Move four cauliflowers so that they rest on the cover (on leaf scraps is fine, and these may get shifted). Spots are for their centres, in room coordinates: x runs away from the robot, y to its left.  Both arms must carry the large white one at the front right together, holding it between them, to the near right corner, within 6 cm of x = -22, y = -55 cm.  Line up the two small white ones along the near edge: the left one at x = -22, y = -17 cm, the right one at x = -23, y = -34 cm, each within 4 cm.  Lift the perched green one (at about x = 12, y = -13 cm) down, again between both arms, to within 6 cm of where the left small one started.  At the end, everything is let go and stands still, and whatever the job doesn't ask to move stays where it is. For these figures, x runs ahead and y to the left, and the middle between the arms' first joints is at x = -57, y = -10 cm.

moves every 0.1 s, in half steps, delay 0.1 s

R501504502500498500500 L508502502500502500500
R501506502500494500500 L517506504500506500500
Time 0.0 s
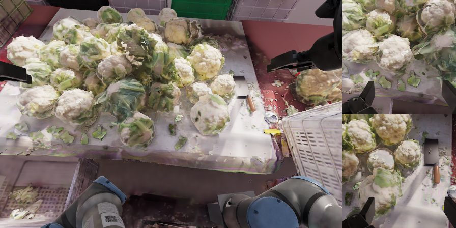C561 R583585328493587549600503509088 L403585311497588548600499510088

R503522508499482498493 L550518511500518500500
R505534511499472498493 L576530515500528500500
R507552519498458497484 L618544525502542499500
R508558521498452497489 L634550528502548499500
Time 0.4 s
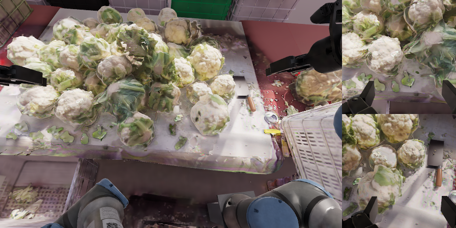C561 R584590330487587547597502525081 L415590313504588548600498495088

R510566522497446495480 L651556532503554501500
R510566522497446495489 L651558532501552502500
R510566522500444496481 L654560533500554500500
R510566522500444496490 L654558533500554500500
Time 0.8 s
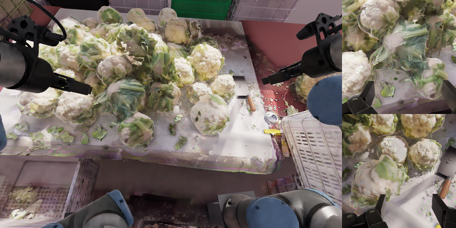C561 R585602334475589538583500556061 L442600319519587545593499462088

R511568521498444497481 L652558531500554500500
R510566522497446495489 L652558531502554499500
R511564524497446495481 L652560531500554500500
R510564522500446496489 L652560531502554499500
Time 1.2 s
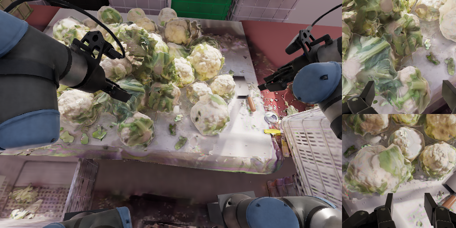C561 R587613337466590528562499578043 L466609324532587537577499436088

R511566521498446497481 L644562529500552500500
R510566520498446497489 L634562528502550499500
R507564519497450495483 L618570525500546500500
R504564514498454497491 L608574521502542499500
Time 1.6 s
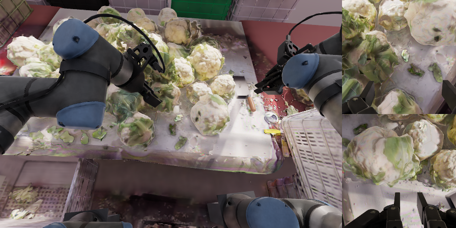C561 R589626341461591512528499596023 L495622330543587524550499413088

R500566507498460497487 L597580519500540500500
R497568502499464498494 L593580519502538499500
R493568500499468498489 L590582519500538500500
R490568499499470498494 L588580520502538499500
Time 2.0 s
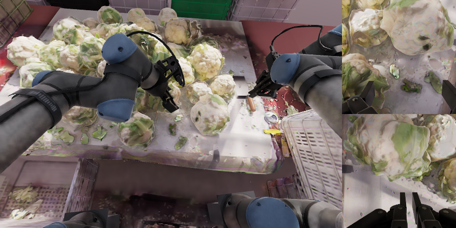C561 R589638342461592502505500600010 L511637333548587513527499404088

R492558498501474497491 L577570517500534500500
R494550499501476497500 L565558513502528499500
R497532499499484498500 L543536508500516500500
R496520500499490498500 L527522504500510500500
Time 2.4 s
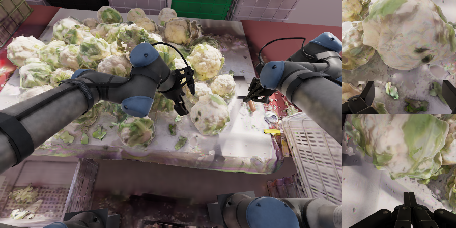C561 R587648342463593496490500599001 L524649336550587504509500400088

R497506499 L509506504
L503504501
hold
hold
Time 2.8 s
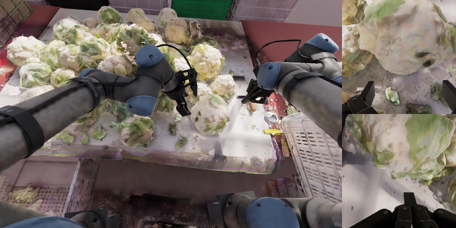C561 R587649342463593496489500599001 L525649336550587503508499400088

R501510502 L503510501
R501520502 L503520501
R500550500 L502550499
R502572499 L500572500
R502590499500502500499 L502590499
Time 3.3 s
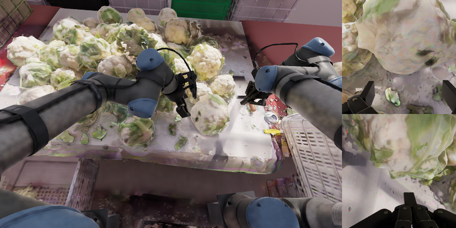C561 R587656342463593496488500599001 L525657336550587504508500400088

R500590500 L503590501
R492588498 L512586500
R485584498 L522582500500502500500
R476580496 L533578500
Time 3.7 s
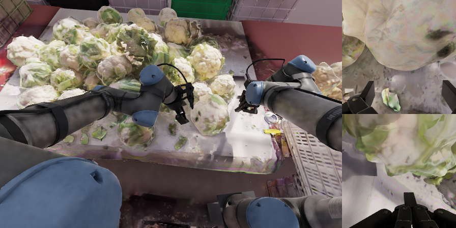C561 R586672342463593497489499599001 L527672337550587504508500400088

R475578497 L536576501
R472566497 L536564501
R472556497 L533552503
R476534496 L525530503
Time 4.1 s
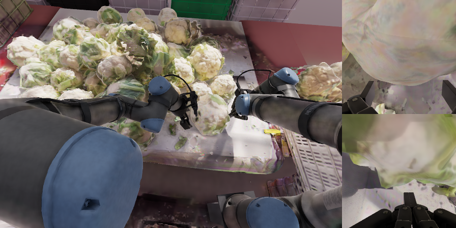C561 R581684341463593497489499599001 L533684337550587503507500400088

R480518498 L520516502
R488498500 L511496502
R493490500 L507488500
R499482498 L503480501
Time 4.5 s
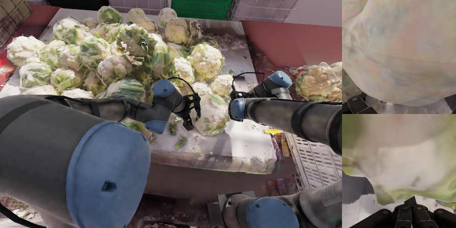C561 R579686341463593496489500599001 L535686337550587503507500400088

R498480501 L501476502
R498478501 L501476502
R499480503 L501478502
R498478501 L502476503
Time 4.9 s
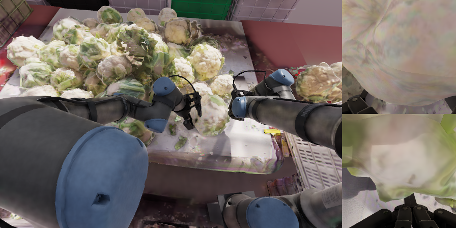C561 R579683341463593496489500599001 L535683337549587503507499400088

R498478504 L502474503
R498476504 L503470505
R498474504 L503468505
R498468501 L503464505
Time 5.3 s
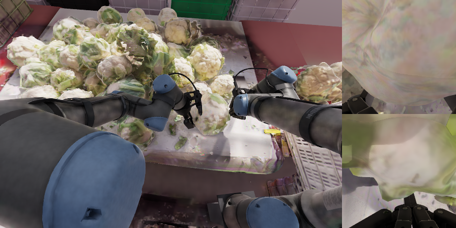C561 R579679341463593496489500599001 L535679337549587502507499400088

R498462501 L503458505
R497458502 L503452505
R498456504 L503450505
R497466502 L502460503
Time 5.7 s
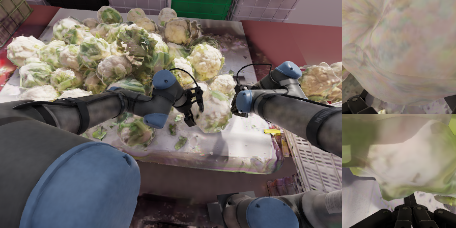C561 R579672341463593496489500599001 L535673337549587502507499400088

R497476502 L503470505
R497488502 L504482502
R498492504 L505486504
R497496502 L504490502
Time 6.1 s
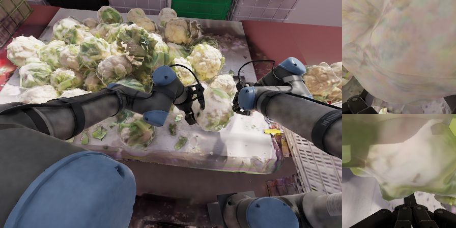C561 R579670341463593496489500599001 L535670337549587503507499400088

R497496502 L504492502
R497496502 L504492502
R497496502 L504492502
R497498502 L504492502
R497498502 L504494502
R497498502 L504494502
R497498502 L504494502
R497498502 L504494502
R497498502 L504494502
R497498502 L504494502
R501498502 L509494499502498499500
R507498503498496501499 L515494498
R525498503498488501499 L535494487502488499500
R540498503498482501499 L552494477502482499500
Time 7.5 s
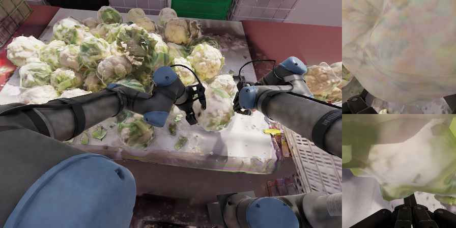C561 R581669341464593495487501599001 L537669336549587504509500400088

R557498504501476502499 L571496467502474499500
R562500503501474502499 L579498464502474499500
R569500504501468502499 L590500459499470498500
R573500503498468501499 L595500456499468498500
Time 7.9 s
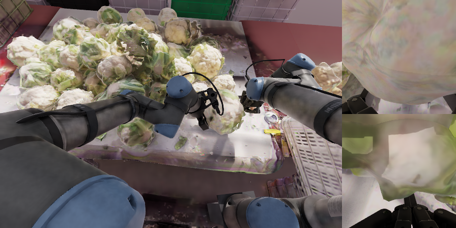C561 R593669342465593489471500596001 L550669330548587513526500403088

R576500504498466501499 L602498456500466500500
R576500504498466501499 L602496456502468499500
R573502503500466500499 L602496459502468499500
R569502501500468500499 L600498460502468499500
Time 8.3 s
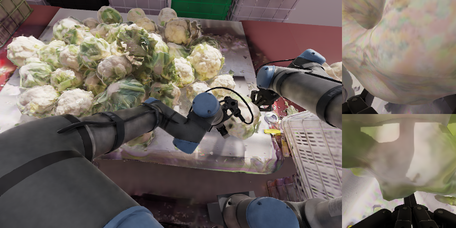C561 R607669342468593482451500587001 L568669321544587522546500411088

R564506500500470500499 L593502464502470499500
R558506498498472501499 L586504467502472499500
R547514499498478501499 L569510475502478499500
R539518499500482500499 L559514481500482500500
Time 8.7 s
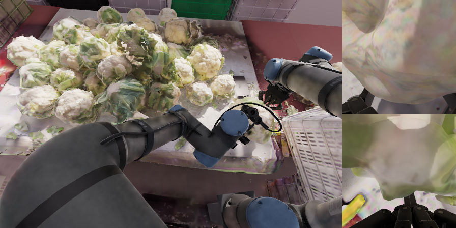C561 R618670343471593476436500577001 L583670315539587530561500421088

R528526499500488500499 L539524487500488500500
R522528500500490500499 L530526491500490500500
R513528501 L515524493
R511524502 L508520497
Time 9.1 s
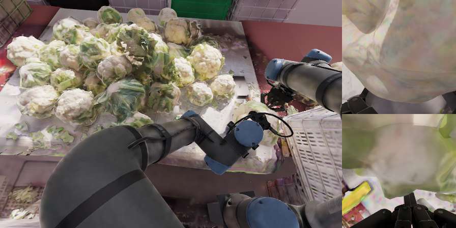C561 R622675343473593474431500573001 L589675312537587532566500425088

R508520505 L499514498
R508518505 L495516496
R510512508 L490510492
R515510512 L485512488
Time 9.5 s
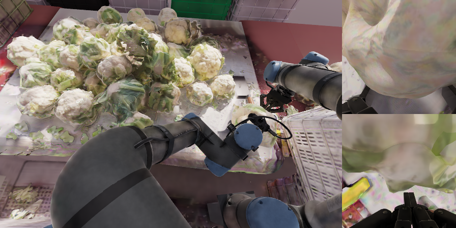C561 R623678344473593474431500573001 L589677312537587533566500425088

R519504514 L480506484
R519500514 L482496483
R515496512 L485494488
R510498508 L490496492
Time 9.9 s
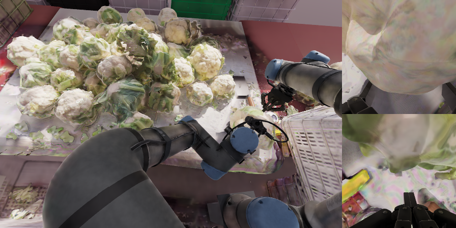C561 R626678347473593475431500573001 L586678309537587533566500425088

R506502501 L495498496
R504502500
hold
hold
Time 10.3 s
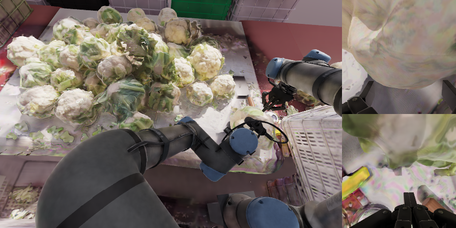C561 R626678347473593474431500573001 L585677308537587533566500425088

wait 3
R501496502 L497496499
R502492503 L496492498
R508474509 L486472490
R512458511 L480456484
R519434519 L469430474
R522422519 L466420469
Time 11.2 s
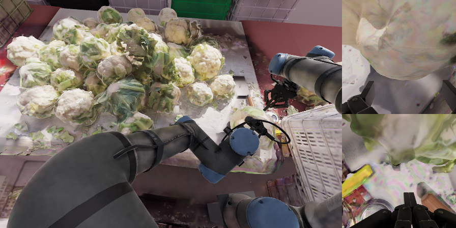C561 R628671349473593474431500573001 L582670306537587533566500425088

R519416526502498499499 L457410473
R513418527 L454410480
R488430536504490500499 L438408506500498500491
R466440543506484498499 L426408526500496500491
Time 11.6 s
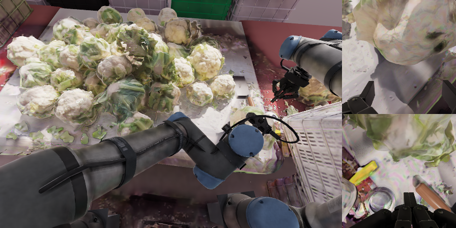C561 R631657354474593474430500572001 L573654302537587533566500425088

R435454554510476496499 L410406555502494499480
R420460560510472494499 L403406564502496499488
R408466564513470494499 L398410574500496500478
R407466566513468494499 L398414574500496500488
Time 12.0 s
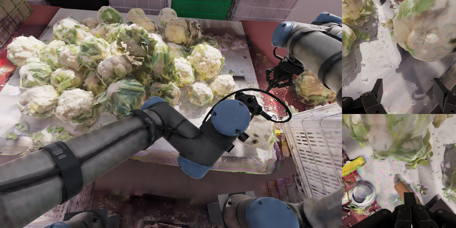C561 R618650364481595476419498559001 L556637312536587534568500427067

R406468565513470494499 L392428580500494500479
R406470565511470495499 L387440584500494500489
R408482556510472496499 L379464589500494500480
R411488554510474496499 L376474591500496500489
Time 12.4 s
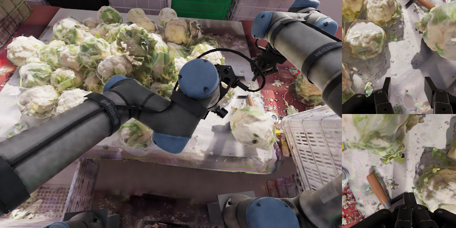C561 R601645375487597480410497542001 L536626327535587535571500430046

R413500546508476495499 L373486591502496499480
R416506544508478495499 L373488591500496500489
R416512539508480497499 L373488591500496500480
R417510541508480497499 L372488593500496500489
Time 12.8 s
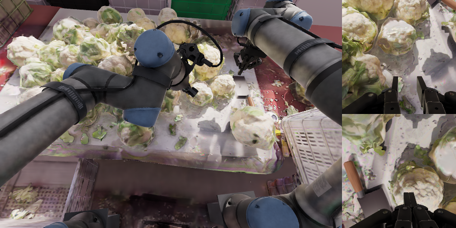C561 R586645383493598484404498529001 L513624343534587536573500432026

R416512539508480497499 L374486592500496500481
R416512539507480496499 L374488592500494500490
R418512538508482497499 L382496587500496500485
R419512537508482497499 L389504583500496500494
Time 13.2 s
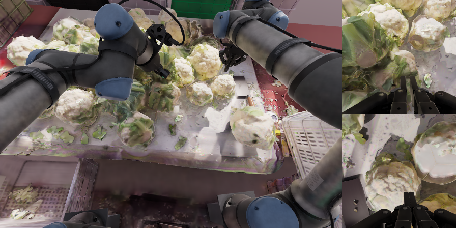C561 R571648390497599487402499517001 L490621359533587538575500434006

R431510532508484497499 L414512566500500500493
R440510529505486497499 L433514555
R461506520503490498499 L461512532
R474504512502494499499 L475508521
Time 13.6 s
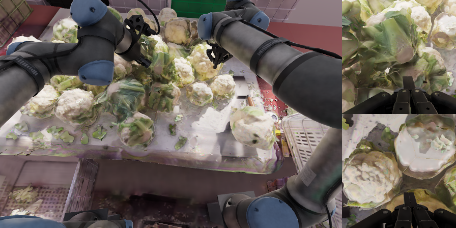C561 R560649395499600491400500508001 L477623369533587538575500434000

R490500504 L491504508
R494500502 L496502505
hold
hold
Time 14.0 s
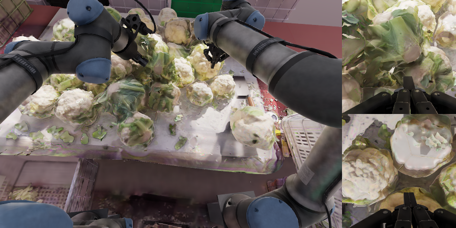C561 R559649396499600491400500507001 L476624370533587538575500434000

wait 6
R503514501502502503499
R503528501507504507499
R507560500512510516499
R507580500517514520499
R507592500514514517499
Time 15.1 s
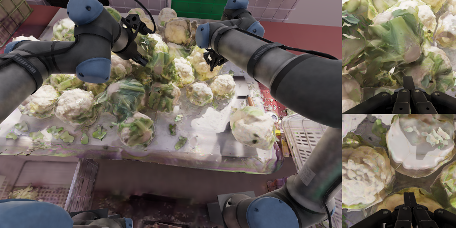C561 R559659396492600498401492512001 L476624370533587538575500434000

R504588500509510511499
R503582501503504505499
R503582501
R500568500
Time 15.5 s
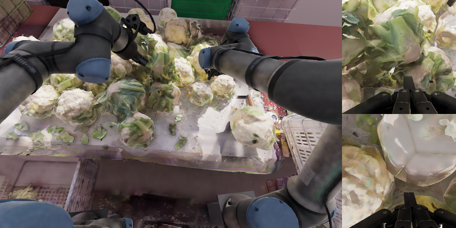C561 R560675396487599502402486516001 L476624370533587538575500434000

R502560499
R498536497
R495520496
R492500491
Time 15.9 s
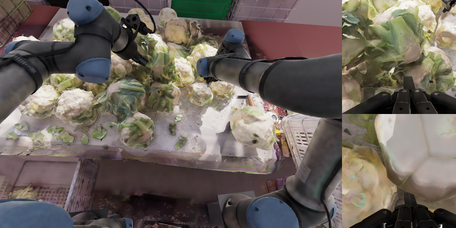C561 R559683396487599503402486516001 L476624370533587538575500434000

R493496485
R498492475
R503490467
R502490470
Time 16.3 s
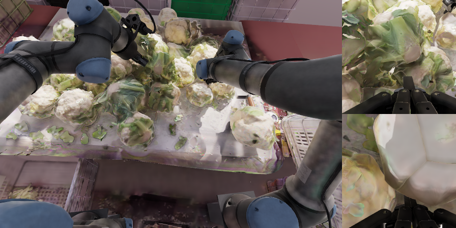C561 R559682392487599502402487516001 L476624370533587538575500434000

R498492478499502503499
R483500506500506504499
R469506527501510509499
R460508537504514510499
